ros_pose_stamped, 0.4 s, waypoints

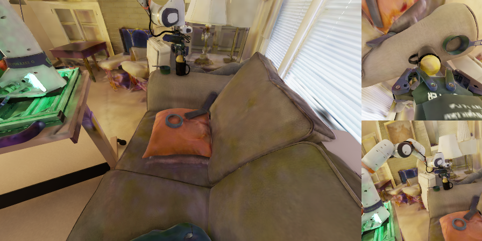R 742 226 354, 10 6 -99, -53 85 0, 64. Camera 355 -744 685, 28 68 -68, 93 -37 1
pose: {position: {x: 0.7424, y: 0.2259, z: 0.3542}, orientation: {x: -0.274, y: 0.960, z: 0.018, w: 0.056}}
gripper: {position: 0.0640}

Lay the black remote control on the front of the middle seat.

pose: {position: {x: 0.7473, y: 0.2273, z: 0.3518}, orientation: {x: -0.274, y: 0.959, z: 0.019, w: 0.066}}
gripper: {position: 0.0814}
